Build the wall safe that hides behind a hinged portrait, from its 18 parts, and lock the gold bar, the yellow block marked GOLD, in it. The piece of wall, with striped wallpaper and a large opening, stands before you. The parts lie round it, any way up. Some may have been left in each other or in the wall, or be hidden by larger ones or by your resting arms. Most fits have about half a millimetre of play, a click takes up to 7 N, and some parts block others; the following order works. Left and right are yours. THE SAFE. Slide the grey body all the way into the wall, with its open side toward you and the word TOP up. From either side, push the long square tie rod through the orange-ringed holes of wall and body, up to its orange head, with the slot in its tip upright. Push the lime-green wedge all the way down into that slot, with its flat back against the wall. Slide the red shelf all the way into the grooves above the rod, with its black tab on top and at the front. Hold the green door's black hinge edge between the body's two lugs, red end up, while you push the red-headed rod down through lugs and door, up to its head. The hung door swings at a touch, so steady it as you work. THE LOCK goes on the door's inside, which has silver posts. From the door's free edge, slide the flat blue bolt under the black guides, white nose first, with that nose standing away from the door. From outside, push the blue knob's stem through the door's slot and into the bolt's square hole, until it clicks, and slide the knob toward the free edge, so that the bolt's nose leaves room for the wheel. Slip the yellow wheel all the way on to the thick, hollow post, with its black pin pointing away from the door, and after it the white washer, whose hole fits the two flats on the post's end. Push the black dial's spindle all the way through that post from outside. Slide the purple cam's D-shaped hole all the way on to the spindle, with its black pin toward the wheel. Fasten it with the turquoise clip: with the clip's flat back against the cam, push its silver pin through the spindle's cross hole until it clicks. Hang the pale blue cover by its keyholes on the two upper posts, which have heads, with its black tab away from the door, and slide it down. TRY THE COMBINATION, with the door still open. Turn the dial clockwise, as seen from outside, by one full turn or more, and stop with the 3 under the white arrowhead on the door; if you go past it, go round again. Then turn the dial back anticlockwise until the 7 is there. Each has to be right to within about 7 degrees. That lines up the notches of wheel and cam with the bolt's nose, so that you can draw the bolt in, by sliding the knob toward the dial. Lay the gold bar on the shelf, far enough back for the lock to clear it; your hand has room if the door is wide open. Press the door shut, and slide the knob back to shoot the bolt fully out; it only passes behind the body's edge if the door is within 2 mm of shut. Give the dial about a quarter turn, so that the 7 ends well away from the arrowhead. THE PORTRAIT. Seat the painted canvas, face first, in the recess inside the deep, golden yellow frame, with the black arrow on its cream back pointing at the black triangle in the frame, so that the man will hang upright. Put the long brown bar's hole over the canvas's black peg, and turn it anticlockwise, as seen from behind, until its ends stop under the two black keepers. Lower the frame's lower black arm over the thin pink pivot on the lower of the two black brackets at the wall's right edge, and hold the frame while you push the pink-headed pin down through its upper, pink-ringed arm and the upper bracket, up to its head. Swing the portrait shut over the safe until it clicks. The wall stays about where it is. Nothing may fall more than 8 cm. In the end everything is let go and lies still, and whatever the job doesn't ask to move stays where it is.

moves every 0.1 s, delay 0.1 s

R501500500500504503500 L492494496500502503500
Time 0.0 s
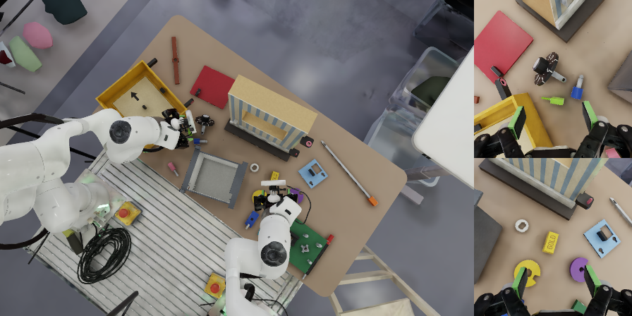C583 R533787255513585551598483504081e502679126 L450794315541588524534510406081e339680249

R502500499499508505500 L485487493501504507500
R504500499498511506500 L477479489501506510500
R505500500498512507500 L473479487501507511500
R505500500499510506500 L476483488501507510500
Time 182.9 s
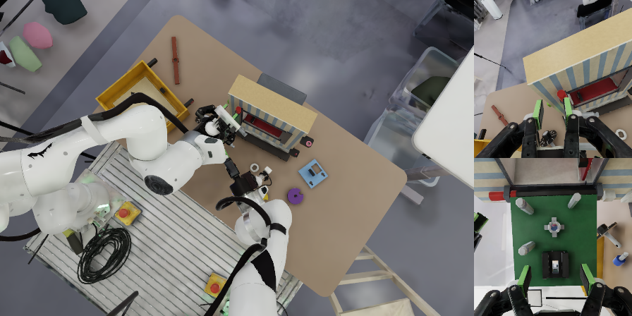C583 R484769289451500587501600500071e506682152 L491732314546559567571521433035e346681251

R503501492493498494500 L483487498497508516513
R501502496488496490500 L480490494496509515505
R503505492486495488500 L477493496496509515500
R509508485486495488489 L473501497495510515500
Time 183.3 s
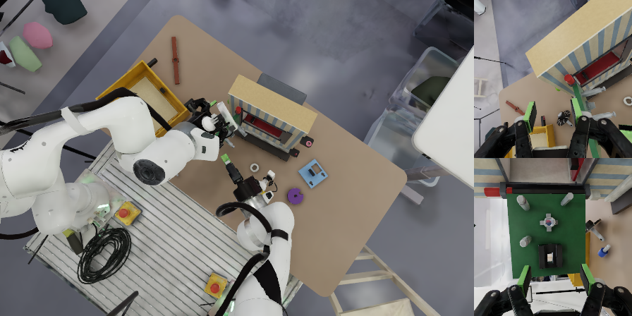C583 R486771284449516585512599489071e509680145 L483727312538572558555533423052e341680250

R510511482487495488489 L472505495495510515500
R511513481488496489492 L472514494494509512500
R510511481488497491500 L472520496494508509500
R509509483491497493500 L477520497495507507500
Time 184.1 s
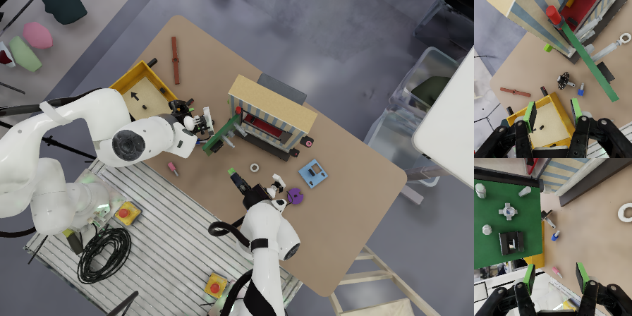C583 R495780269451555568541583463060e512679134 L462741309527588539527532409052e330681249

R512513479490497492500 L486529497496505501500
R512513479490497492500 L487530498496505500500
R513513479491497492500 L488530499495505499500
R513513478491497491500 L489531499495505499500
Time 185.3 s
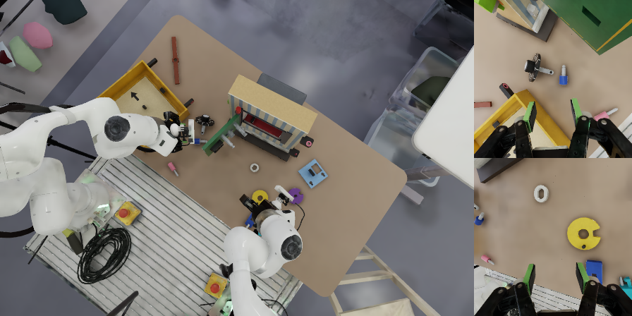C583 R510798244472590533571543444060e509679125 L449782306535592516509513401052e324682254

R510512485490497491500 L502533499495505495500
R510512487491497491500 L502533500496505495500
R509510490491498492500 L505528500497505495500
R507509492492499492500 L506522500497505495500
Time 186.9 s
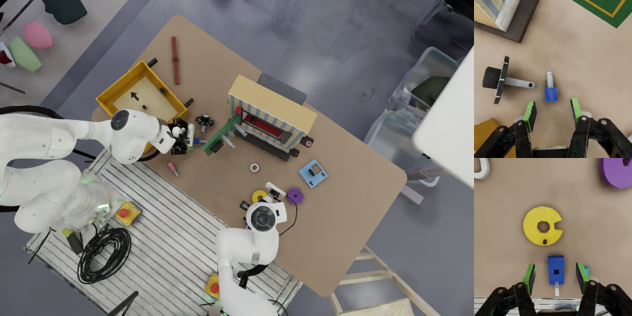C583 R516809234500600501583500444060e505679134 L453808305551586498497500400052e338684273

hold
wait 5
R499510500
R499520500
R500522500
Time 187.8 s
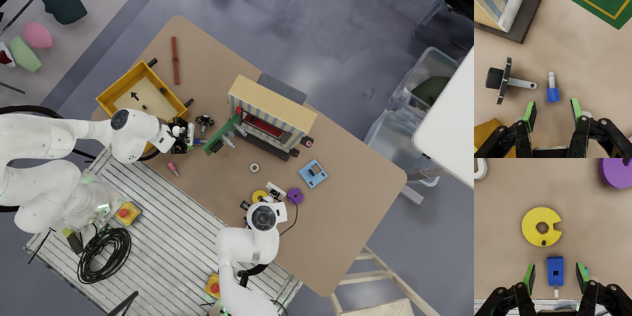C583 R516811234500600500583500444060e505679136 L453807305551586499497500400052e338684273

R501516501
R500505500500500500460
R500501500500499500460
R500500500500500500460
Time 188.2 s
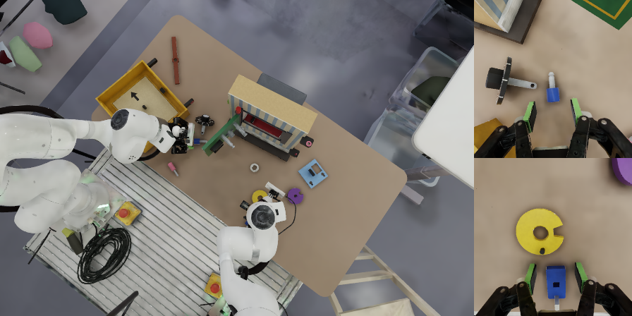C583 R516816234500600500583500445052e506680140 L453807305551586499497500400052e338684273

R500500500500500500460
R500500500500500499461
R500500500500500499470
R500500500500500500470
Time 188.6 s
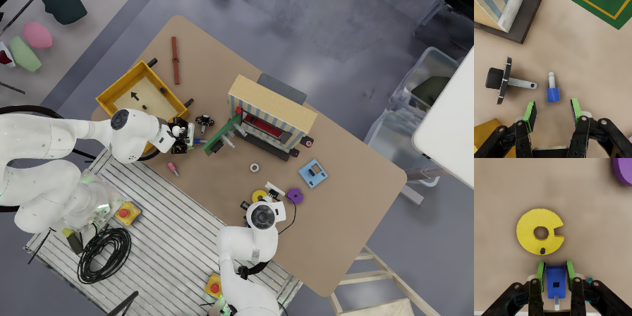C583 R516816234500600500583500445029e506680140 L453807305551586499497500400052e338684273

R500500500500500500470
hold
hold
hold
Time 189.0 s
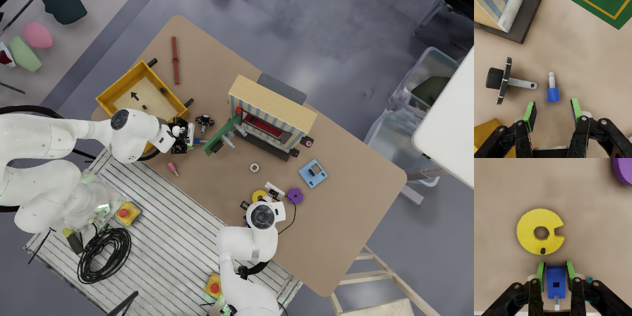C583 R516816234500600500583500445029e506679140 L453807305551586499497500400052e338684273

hold
R500495500
R500490500
R500476499
R500466499
R500476499
R500493499
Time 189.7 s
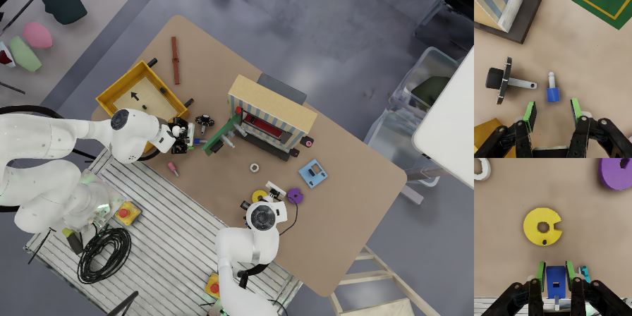C583 R516806234500600500583500445029e505679134 L453807305551586499497500400052e338684273

R500505500
R500502501
hold
hold
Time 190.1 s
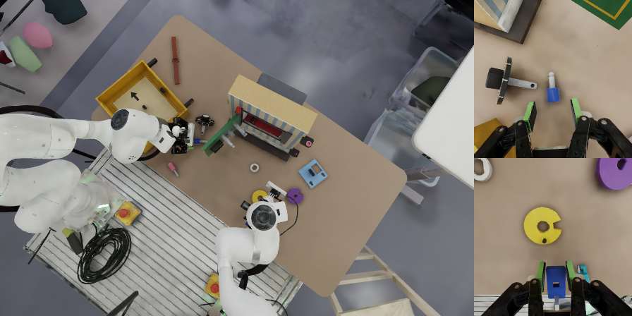C583 R517806234500600500583500445029e505679133 L453807305551586499497500400052e338684273

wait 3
R497497499498503501490
R494495499495506501490
R492493502496512503490
R491494504498517504490
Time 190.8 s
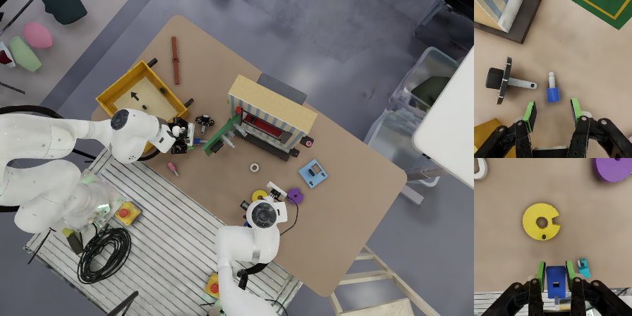C583 R515805233498600496579499439029e505679133 L453807305551586499497500400052e338684273

R492495503500518505490
R492493503500518505490
R491492503501518505490
R491492503500518505490
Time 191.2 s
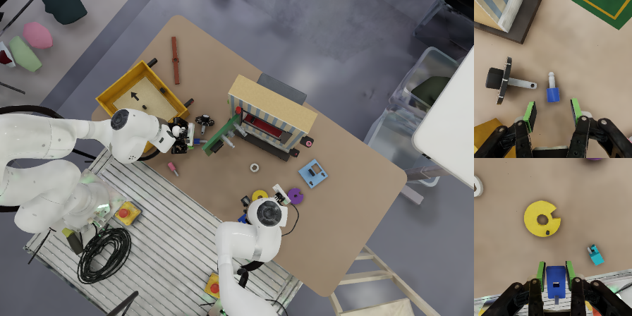C583 R511802234490599497559504420029e504679133 L453807305551586499497500400052e338684273

R490493504500518505490
R490492505500518505490
R489491505500518505490
R488490505499517505490
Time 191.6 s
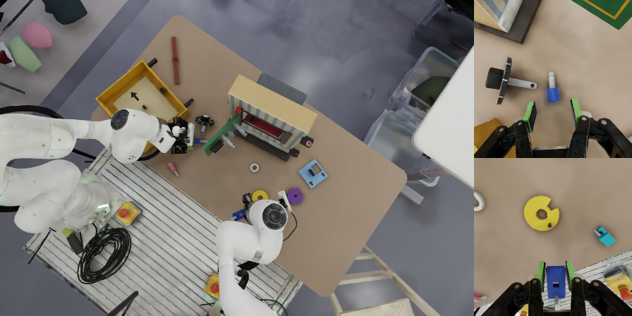C583 R507799236482598502534508406029e504679130 L453807305551586499497500400052e338684273

R488490505499517506490
R488490506499518506490
R488490506499518506490
R487490506498517506490
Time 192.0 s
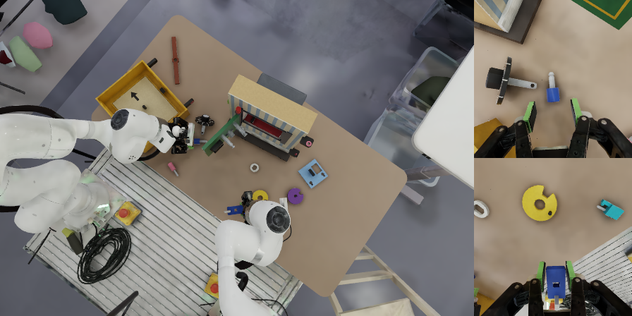C583 R502794238474596506507508401029e503679128 L453807305551586499497500400052e338684273

R486490507498517506490
R487490507498518507490
R486490507499518507490
R487490507499517507490
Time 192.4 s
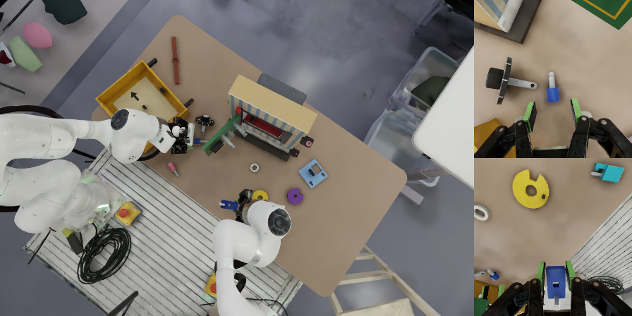C583 R496790241466594511480505402029e503679126 L453807305551586499497500400052e338684273

R486491507498517507490
R486491508498517507490
R486491508498517507490
R485491508498517508490
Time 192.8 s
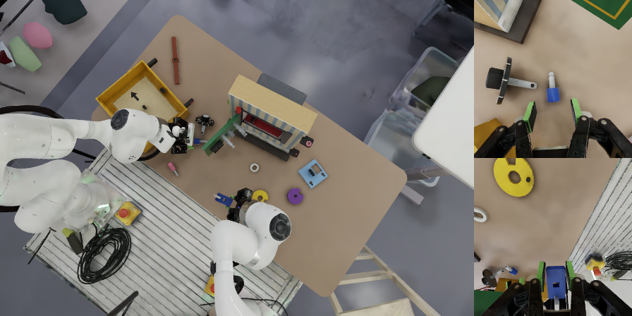C583 R491786244460590518455498411029e502679124 L453807305551586499497500400052e338684273

R485491508498517509490
R486491508498516509490
R486492508498516509490
R486492508498516509490
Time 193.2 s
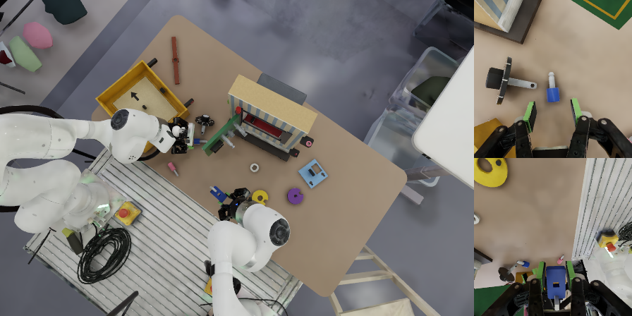C583 R485781247454585526436488425029e501679122 L453807305551586499497500400052e338684273

R486493508498516510490
R486492508497516510490
R487493508497515510490
R486493508498515511490
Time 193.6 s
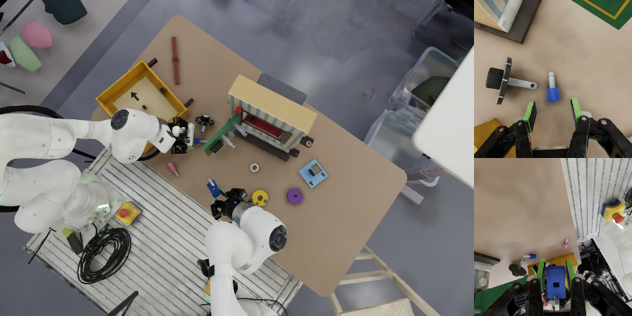C583 R479778251448578534422474443029e501679121 L453807305551586499497500400052e338684273

R487494508498515512490
R487495507498514512490
R488495508497514512490
R488496508497514512490
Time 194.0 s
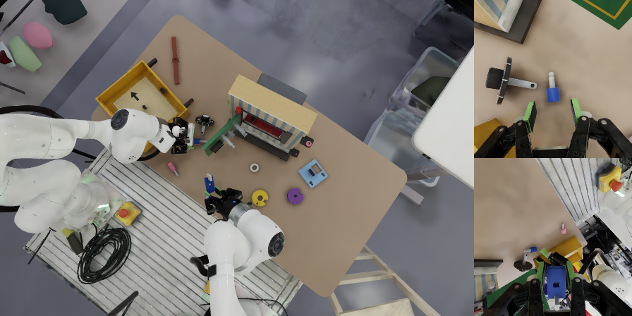C583 R474775254443570543418457461030e501679121 L453807305551586499497500400052e338684273

R488496508497513513490
R488497509498513514490
R490497509498512514490
R490498508497511514490
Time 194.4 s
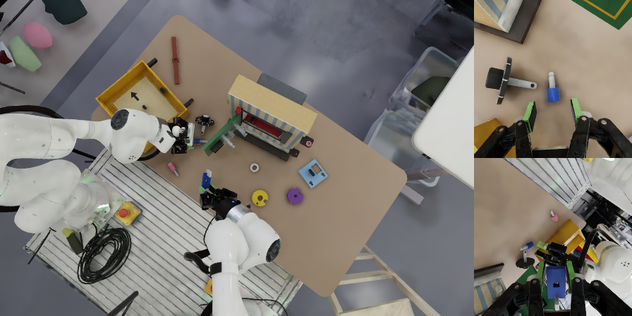C583 R469773257439560552423440479030e501679121 L453807305551586499497500400052e338684273

R491498508497511515490
R491498509497511515490
R492498509498509516490
R492498509498508516490
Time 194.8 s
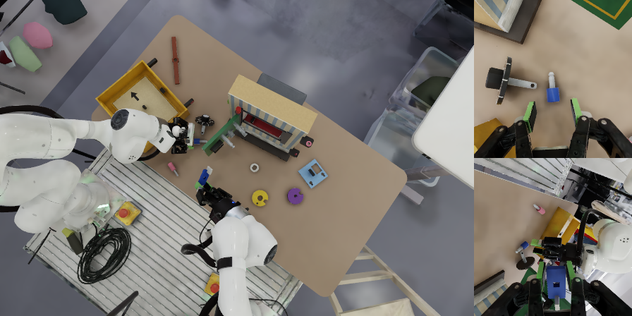C583 R465771260436548560437423494030e502679124 L453807305551586499497500400052e338684273

R494499509498508517490
R493500508497508517490
R494499507497507517490
R495500507498506517490
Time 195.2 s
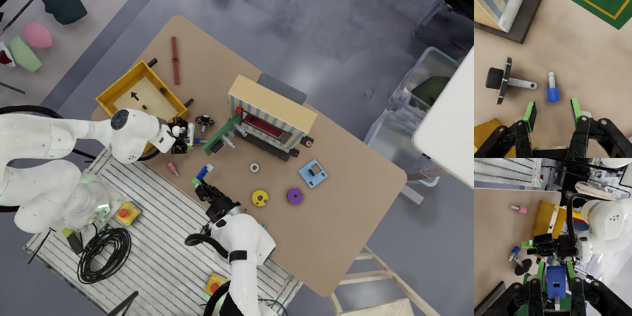C583 R462770264433534566458409504030e502679128 L453807305551586499497500400052e338684273

R495500508498505518490
R496501508497504518490
R497500508497503518490
R497500507498503519490
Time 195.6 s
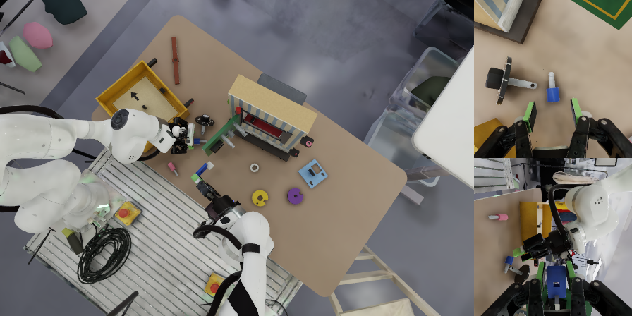C583 R461769267431518570485402510030e503679134 L453807305551586499497500400052e338684273

R500501509501501512490
R503503510504499503490
R504500510504499500490
R502501507503499501490
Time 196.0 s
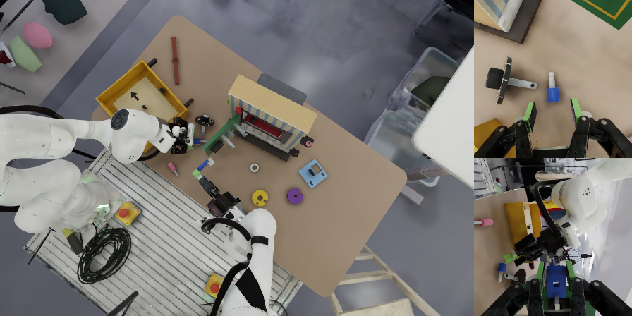C583 R461769270431507572498400508030e504680141 L453807305551586499497500400052e338684273

R502502506503499501490
R503501508504499501490
R502501508503498501490
R501502505502498501490
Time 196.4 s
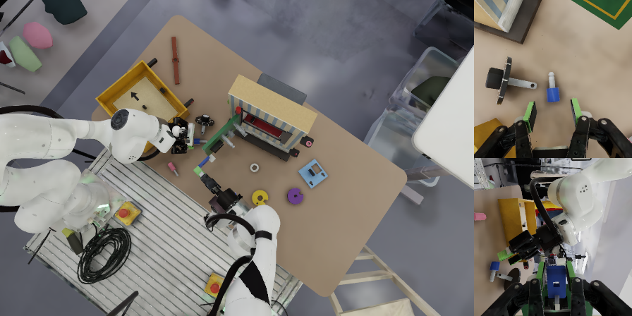C583 R462768273430501571500400502030e505680145 L453807305551586499497500400052e338684273

R501502503
R499502500
R499502500
R499502500
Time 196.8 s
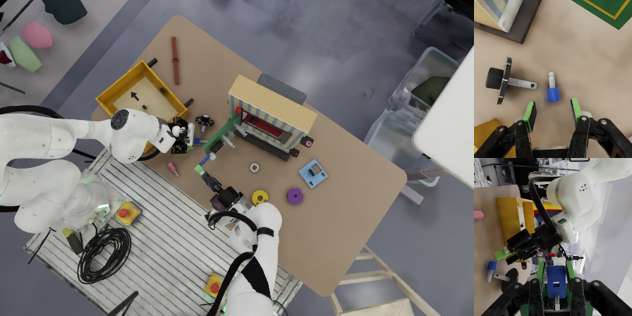C583 R463769274429500570500400500030e505681148 L453807305551586499497500400052e338684273

R499502500
hold
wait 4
R503500504
R506501507
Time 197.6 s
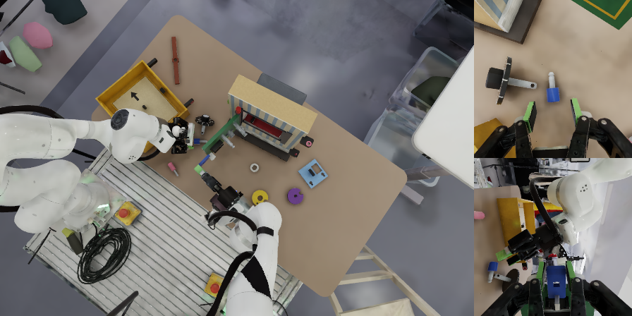C583 R462769274429500570500400500030e505681148 L453807305551586499497500400052e338684273

R506501507
R504501504
R502499502
R503499503
